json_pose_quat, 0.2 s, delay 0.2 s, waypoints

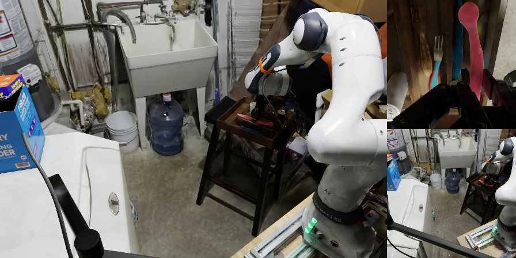R 573 -310 -125, 14 5 -99, -30 95 0, 20. Camera -196 648 756, 63 -47 -62, -60 -80 0
{"arm": {"position": [0.573, -0.310, -0.125], "rotation": [0.072, -0.153, 0.985, 0.012], "gripper": 0.020}}

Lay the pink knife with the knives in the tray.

{"arm": {"position": [0.568, -0.305, -0.122], "rotation": [0.076, -0.147, 0.986, 0.013], "gripper": 0.000}}
